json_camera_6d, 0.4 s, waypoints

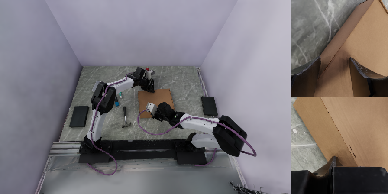R 69 126 868, -57 -6 82, 40 -89 22, 0. L 47 -57 956, 70 13 70, 63 34 -70, 51. Camera 855, 2 -52 -86
{"right": {"position": [0.069, 0.126, 0.868], "rotation": [-0.718, -0.457, -0.526, 0.405, -0.888, 0.219], "gripper": 0.000}, "left": {"position": [0.047, -0.057, 0.956], "rotation": [0.324, -0.933, -0.157, 0.632, 0.336, -0.698], "gripper": 0.051}}

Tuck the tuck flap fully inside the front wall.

{"right": {"position": [0.073, 0.137, 0.862], "rotation": [-0.708, -0.447, -0.547, 0.441, -0.885, 0.151], "gripper": 0.000}, "left": {"position": [0.048, -0.052, 0.958], "rotation": [0.329, -0.942, -0.072, 0.620, 0.273, -0.736], "gripper": 0.050}}
